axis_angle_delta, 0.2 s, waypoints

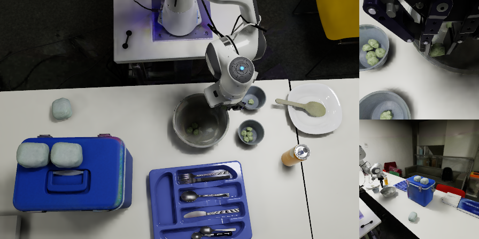R 409 161 118, -3 0 -100, -41 -91 1, 25. Camera 789 0 1248, -28 0 -96, 1 100 -1

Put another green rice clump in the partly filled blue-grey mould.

position: -1.8 3.4 0.5; rotation: 0.07 -0.18 0.98 8.3
